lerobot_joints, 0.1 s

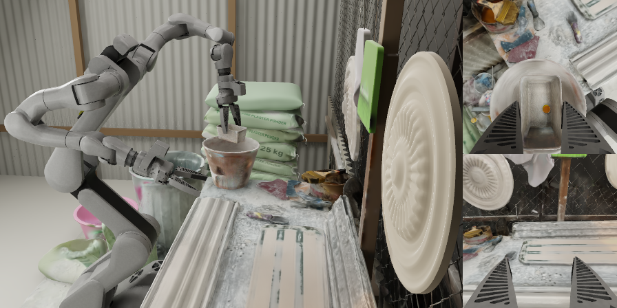R joints -128 3 8 -164 6 -17 5, 343 -258 217, 94 -1 -35, -1 -100 -1, 118. L joints -103 64 148 -121 -133 69 21, 395 254 269, 14 -10 -99, -56 -83 0, 81. Camera 608 -1699 865, -10 93 -34, 99 11 0
{"right_j1.pos": -128.0, "right_j2.pos": 3.5, "right_j3.pos": 7.7, "right_j4.pos": -164.0, "right_j5.pos": 5.7, "right_j6.pos": -16.5, "right_j7.pos": 4.9, "right_grip.pos": 99, "left_j1.pos": -103.4, "left_j2.pos": 63.8, "left_j3.pos": 148.2, "left_j4.pos": -120.9, "left_j5.pos": -132.7, "left_j6.pos": 69.1, "left_j7.pos": 21.0, "left_grip.pos": 68}

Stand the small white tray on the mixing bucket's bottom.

{"right_j1.pos": -128.0, "right_j2.pos": 3.5, "right_j3.pos": 7.7, "right_j4.pos": -164.0, "right_j5.pos": 5.7, "right_j6.pos": -16.5, "right_j7.pos": 4.9, "right_grip.pos": 99, "left_j1.pos": -107.0, "left_j2.pos": 62.3, "left_j3.pos": 152.7, "left_j4.pos": -121.6, "left_j5.pos": -129.5, "left_j6.pos": 67.5, "left_j7.pos": 16.5, "left_grip.pos": 34}
